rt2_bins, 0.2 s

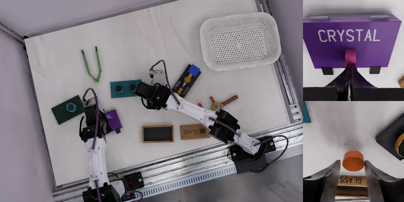R 306 53 44, 15 -2 -99, -18 -98 -1, 35. L 267 306 60, 22 1 -98, 11 -99 1, 0. Camera 219 108 1322, 8 -2 -100, -26 -97 0

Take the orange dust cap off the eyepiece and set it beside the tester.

0 128 129 123 127 129 128 181 128 128 128 128 128 128 255
